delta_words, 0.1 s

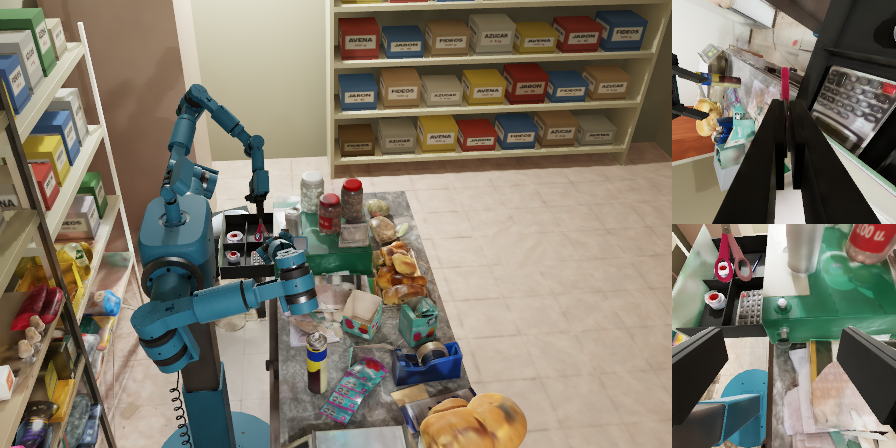R -175 1296 1677, -10 67 73, 100 6 8, 72. L -281 1312 1893, 8 62 -78, -34 76 56, 3. Camera 1530, 0 58 81, 100 0 0

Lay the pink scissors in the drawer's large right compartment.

R right 0 open 1 L left 7 down 12 away 11 tipnear 2 tipright 3 close 3
